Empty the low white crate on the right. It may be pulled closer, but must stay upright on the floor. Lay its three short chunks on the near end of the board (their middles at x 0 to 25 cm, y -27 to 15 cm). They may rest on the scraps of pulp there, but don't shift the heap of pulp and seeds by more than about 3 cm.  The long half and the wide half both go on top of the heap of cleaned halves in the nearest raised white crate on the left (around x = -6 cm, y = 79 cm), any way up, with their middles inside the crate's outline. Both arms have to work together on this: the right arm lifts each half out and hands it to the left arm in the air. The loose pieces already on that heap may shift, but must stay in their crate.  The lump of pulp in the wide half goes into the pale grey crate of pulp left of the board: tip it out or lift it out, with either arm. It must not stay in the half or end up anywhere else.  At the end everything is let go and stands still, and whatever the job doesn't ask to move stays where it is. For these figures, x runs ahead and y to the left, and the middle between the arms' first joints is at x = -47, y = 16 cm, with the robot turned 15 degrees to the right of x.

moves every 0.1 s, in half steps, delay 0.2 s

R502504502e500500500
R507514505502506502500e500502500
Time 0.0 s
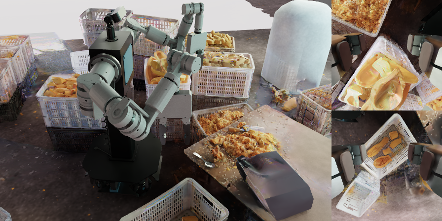C535 R512734523504600501600496493101e474666462 L549739724496600502422498437102e523696752

R516526515504512502500e502508502
R524542522504518502500e504510504
R531558525504524504500e504512504
R535572527507528505500e504516504
R541588526507532505500e504522504
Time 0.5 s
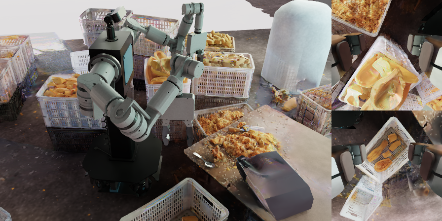C535 R517743528504600504598497480101e475668462 L549739724496600502422498437102e523696752

R545604524504536504500e505524506
R546616520504538502500e505526506
R545628508502540502500e505528506
R546644495500542502500e507528507
R541656484498542502500e507530509
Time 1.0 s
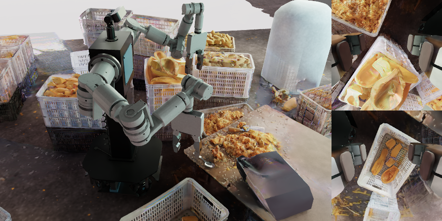C535 R531771536505600509585501448101e476675464 L549739724496600502422498437102e523696752

R531662469496542500500e505530510
R528668457494542497500e503530508
R518672442491540495500e503532508
R507666431491534493500e501532506
R500666422491530491500e499530506
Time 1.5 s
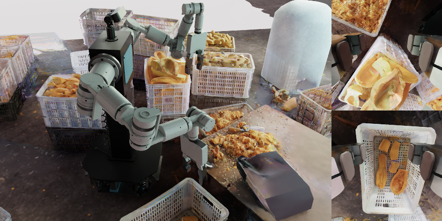C535 R541814529510599503558497418101e477683466 L549739724496600502422498437102e523696752

R491658414493528491500e501530506
R481644411493524491500e499528506
R475634410493518489500e499528508
R470622417497512488500e499526508
R464608421499508490500e499526508
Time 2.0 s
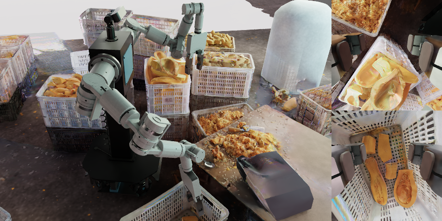C535 R540854510521598495534488407101e477692468 L549739724496600502422498437102e523696752

R458596426499506492500e501526508
R458582442501502492500e501524510
R453572448501500494500e501522508
R451560457504498498500e499520508
R452548463506496499500e499516506
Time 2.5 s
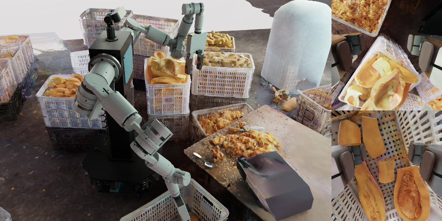C535 R531879496529596496528488405101e477698471 L549739724496600502422498437102e523696752

R452542467506496499500e501514506
R455534474506494501500e501514506
R462526482504494502500e500512504
R470518483502496500500e500508504
R477512486502496502500e500504502
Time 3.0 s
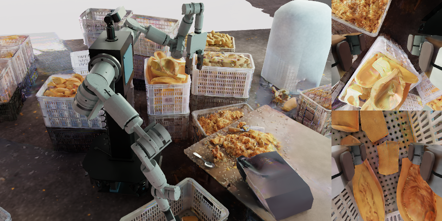C535 R519889491529596504531495405101e477702472 L549739724496600502422498437102e523696752

R491506487e500502500
R500500484e498500498
R503498488
R505498489
R505498489
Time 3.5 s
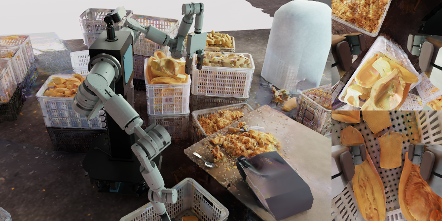C535 R515891491528596506533497406101e477704473 L549739724496600502422498437102e523696752

R503498488
R503498494
R502500496
hold
hold
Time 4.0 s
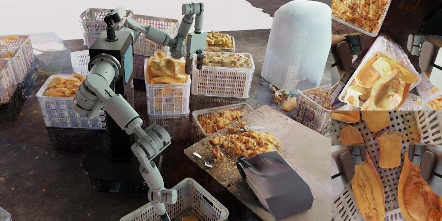C535 R515891490528596506533496406101e477704473 L549739724496600502422498437102e523696752

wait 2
R504506498502500500493
R506514497502500500493
R507518491500498498496
R510522495500498498495
R509524493
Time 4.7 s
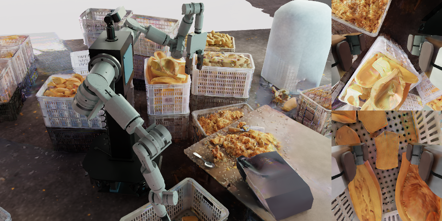C535 R516893489529596507533497406082e479706476 L549739724496600502422498437102e523696752

R508524499502498500500
R506522499
R506524501
R506526503
R506526503
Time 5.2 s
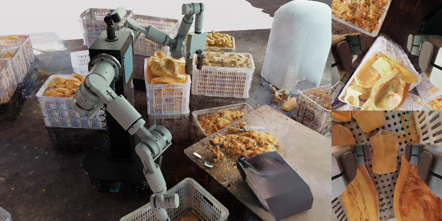C535 R519899488529595507534497406089e481712482 L549739724496600502422498437102e523696752

R504524504
R504522504
R502516504
R502514502
R504516502
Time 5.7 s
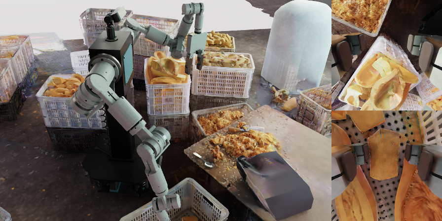C535 R520905488529595508534497406089e481718489 L549739724496600502422498437102e523696752

R502510502
R500504500498500500460
R500500500500500500460
R500500502500500500460
R500500500500500500460
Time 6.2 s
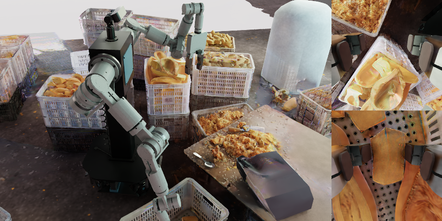C535 R521907489529595507534497406050e481720491 L549739724496600502422498437102e523696752

R500500500500500500460
R500500500500500500460
R500500500500500500460
R500494500
R498488500
R498482498
R500476498
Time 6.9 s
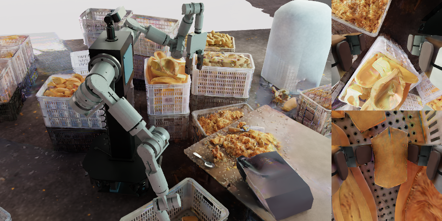C535 R521906489529595507535496406052e481719490 L549739724496600502422498437102e523696752

R502476498
R502476498
R500478500
R500482500
R502490498
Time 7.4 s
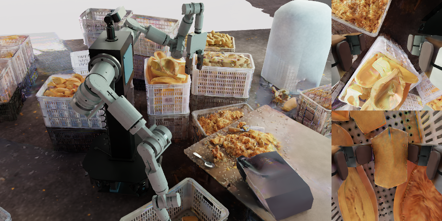C535 R520900488529595507535496406052e482714486 L549739724496600502422498437102e523696752

hold
hold
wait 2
R506494501e500496496
R529478505498504496490e505480493
R560454512495510494490e515460492
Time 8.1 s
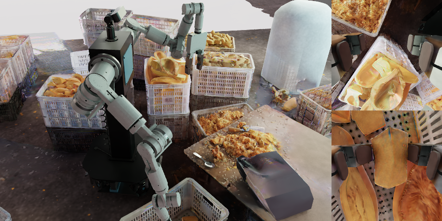C535 R521899488529595507534496406052e483709484 L549739724496600502422498437102e523696752

R576430519494516497490e528440495
R586406532494512497490e529422493
R586384552496512496490e527408491
R577366565494510501490e523400490
R563352584496506502490e517394490
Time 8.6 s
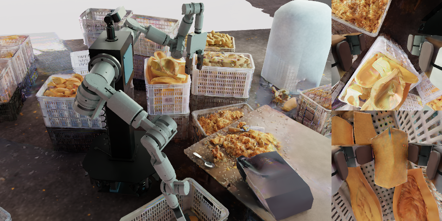C535 R538879494532595497524489403052e488694482 L549739724496600502422498437102e523696752

R541344592499500506490e511392493
R521342592499494508490e503396494
R503344590499492506490e495400494
R490358581499488506490e492412497
R480378564497486506490e490428497
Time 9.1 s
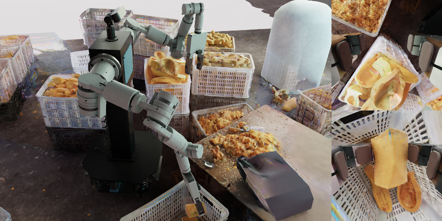C535 R545840517525597494526488404052e490669480 L549739724496600502422498437102e523696752

R480410544496488504490e490448499
R488446525498492502490e494468499
R499478508e496486498
R502496502
hold
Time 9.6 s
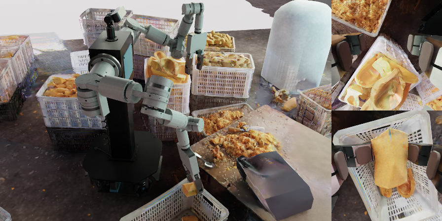C535 R541820526522597494534487407052e489657480 L549739724496600502422498437102e523696752

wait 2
R515500513500498498490e505506506
R555500551499490494490e523522530
R601498606501482490490e545542566
R625498662503480486490e558560597
R628500714505480485490e561580627
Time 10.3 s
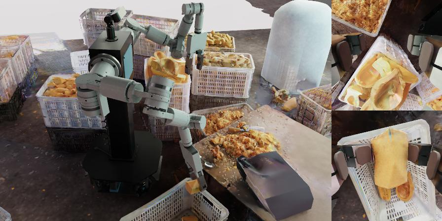C535 R552819537526596496540485410052e493662489 L549739724496600502422498437102e523696752

R602502753507480489490e551594648
R563506769512484495490e534596657
R521512755514490501490e513590653
R481518735513494507490e499582647
R456520687511496511490e486564626
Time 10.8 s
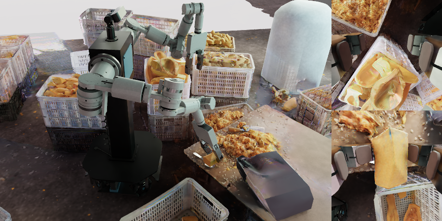C535 R576819599535594507552487416051e503681521 L549739724496600502422498437102e523696752

R446518646509498511490e481546596
R460512586505500508490e486528560
R481506536e494510523
R495502509
hold
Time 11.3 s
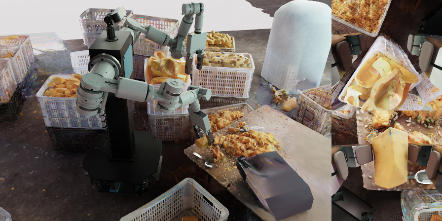C535 R566823631527595514554497416051e501693544 L549739724496600502422498437102e523696752

hold
hold
R500508500
R500516500
R500520500
R500524500
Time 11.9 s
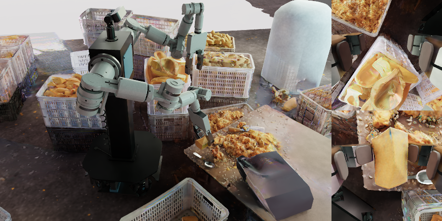C535 R567824630528595514554496416051e501695545 L549739724496600502422498437102e523696752

R500526500
R498524500
R498522502e490526503
R500520500e490526503
R496510502502500502540
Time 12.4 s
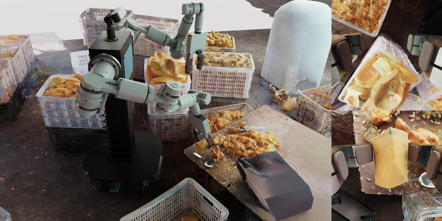C535 R567830630528595513554496416051e499698547 L549739724496600502422498437102e523696752

R498500500500500502540
R498496498500500500540
R498494500500500500521
R500494498500500500520
R500496500500500500507
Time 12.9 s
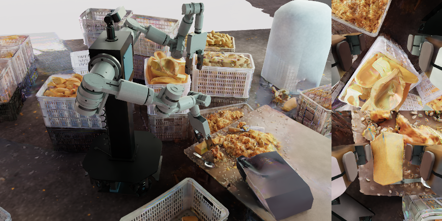C535 R566832630527595514555497416094e498701547 L549739724496600502422498437102e523696752

R498496500
R498496498e497512494
R496486498e499510488
R494478499
R494476497
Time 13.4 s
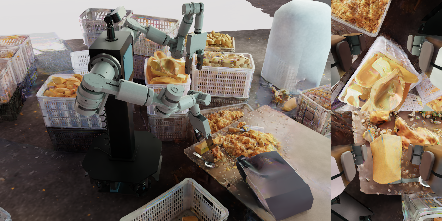C535 R566829629527595513555496416101e499700545 L549739724496600502422498437102e523696752

R496474496
R494474497
R494474497
R498486496
R502496498
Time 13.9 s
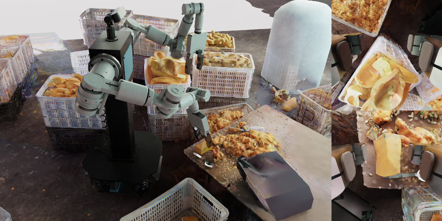C535 R564823629527595514555496416101e500699542 L549739724496600502422498437102e523696752

hold
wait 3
R510494477498500500500e505492485
R530474419494494497500e513470444
R552448340485488495500e519440392
R553428270480488496500e513410352
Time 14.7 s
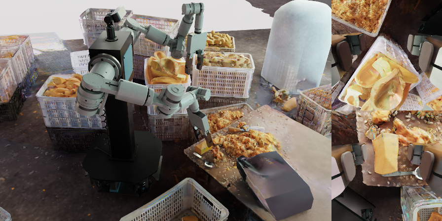C535 R566820623527595513556495418101e501693533 L549739724496600502422498437102e523696752

R532408236480488500500e495388328
R495400227480488504500e468378318
R460402243485492508500e443384329
R433414288491494511500e429400354
R430434344495498509500e431424390
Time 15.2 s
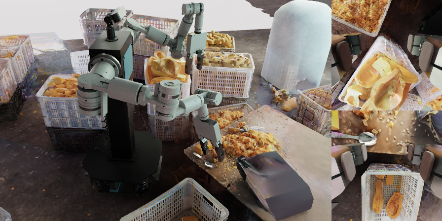C535 R568798559524597500567483427101e498671498 L549739724496600502422498437102e523696752

R451460412496500504500e453456436
R484484465e482484478
R497498494
hold
hold
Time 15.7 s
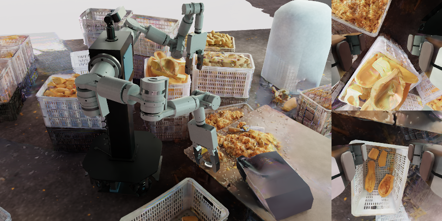C535 R557789537520598497568484428101e488659478 L549739724496600502422498437102e523696752

hold
R498516500502500502500e500510496
R494558499506502503500e499536492
R481616494511506507500e497568486
R462670484513510511500e492596481
R439712468513512511500e482616478
R408738449511512511500e467628475
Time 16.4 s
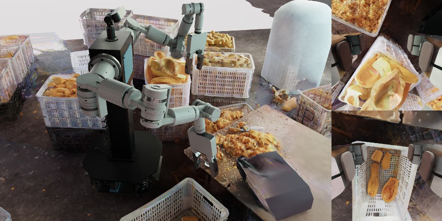C535 R555810538516599505566493425101e486671476 L549739724496600502422498437102e523696752

R376748428507512511500e453630475
R347742413503512512500e440626478
R326722405499510510500e432614481
R319690401495508511500e430596483
R328652411495504509500e434576486
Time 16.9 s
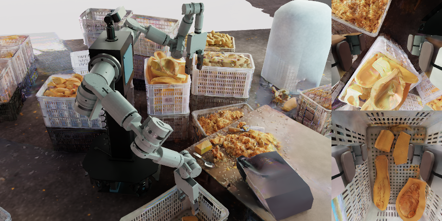C535 R524871520510599510558502419101e475700470 L549739724496600502422498437102e523696752

R362606429497502506500e447554489
R411560457e467530493
R464522481e488512497
R494504497
hold
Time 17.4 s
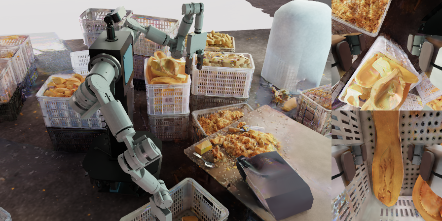C535 R495896505505600507557503418101e463714467 L549739724496600502422498437102e523696752

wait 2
R500508500
R500518498
R500524496498500500500
R498526500
R500526502
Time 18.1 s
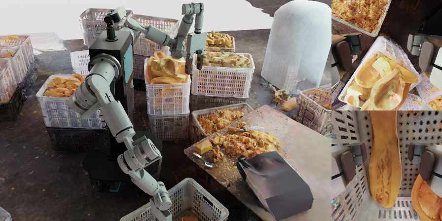C535 R496899503505600506556502417101e462717469 L549739724496600502422498437102e523696752

R498528500
R498528500
R500528502
R500526504
R498524504
